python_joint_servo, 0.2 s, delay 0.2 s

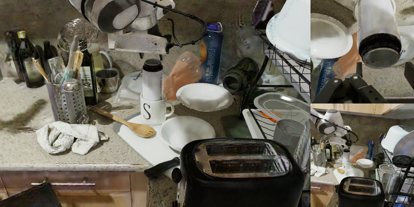R joints 22 1 3 -127 24 158 -38, 589 280 262, 40 35 -85, -66 75 0, 61. Camera 116 -407 589, 49 70 -52, 82 -58 0
arm.servo_j([0.379, 0.012, 0.052, -2.215, 0.425, 2.756, -0.667])
arm.gripper.move(0.061)

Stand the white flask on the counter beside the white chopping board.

arm.servo_j([0.383, 0.025, 0.053, -2.274, 0.472, 2.818, -0.708])
arm.gripper.move(0.088)
